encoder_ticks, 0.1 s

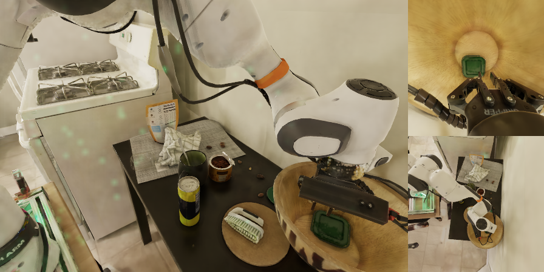R joints -17 40 -20 -97 30 143 -69, 595 -403 88, 20 -3 -98, -24 97 -8, 32. Camera 131 -425 522, 60 60 -54, 72 -70 2
1855,2502,1815,941,2386,3675,1262,32

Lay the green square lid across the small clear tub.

1857,2507,1812,949,2384,3667,1266,32
